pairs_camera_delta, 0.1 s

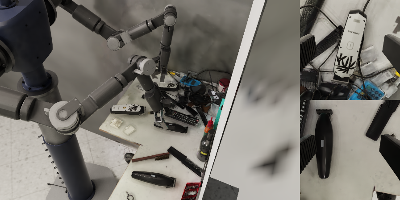R 79 93 1193, 40 69 60, -23 71 -67, 73. L 56 -125 1443, -10 69 72, -12 -72 68, 75. Camera 1057, 0 -69 -72

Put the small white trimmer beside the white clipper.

R: position x=+0 y=-3 z=+3 rotation rx=+0.0 ry=+0.0 rz=+0.2 grip=+2 | L: position x=+3 y=-4 z=+6 rotation rx=-0.5 ry=+9.6 rz=+9.5
